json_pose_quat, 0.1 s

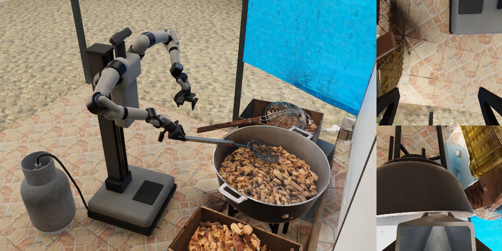R 392 -112 783, 62 28 -73, -31 94 10, 21. L 296 167 801, -2 -1 -100, -100 2 2, 89. Camera 933 -1508 1892, -29 77 -56, 94 35 0
{"right": {"position": [0.392, -0.112, 0.783], "rotation": [0.350, -0.131, 0.922, 0.102], "gripper": 0.021}, "left": {"position": [0.296, 0.167, 0.801], "rotation": [0.012, 0.698, -0.716, -0.003], "gripper": 0.089}}

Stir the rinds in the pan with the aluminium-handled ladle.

{"right": {"position": [0.391, -0.112, 0.782], "rotation": [0.344, -0.135, 0.924, 0.100], "gripper": 0.059}}
